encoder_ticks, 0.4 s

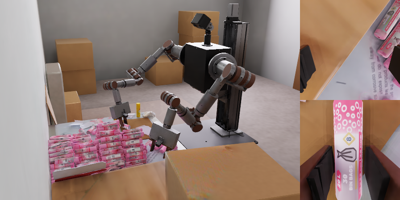R joints -42 81 63 -56 46 97 -88, 506 -127 36, -15 27 -95, 87 49 0, 28. L joints -115 -108 75 -119 23 120 -25, 467 435 113, 29 -2 -96, 59 -78 19, 72. Camera 943 1616 869, -32 -88 -34, -94 34 0
1566,2965,2761,1408,2568,3147,1044,28,742,822,2899,694,2309,3413,1761,72

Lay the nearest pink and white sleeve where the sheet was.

1567,2965,2762,1405,2568,3149,1046,40,742,822,2899,694,2309,3413,1761,72
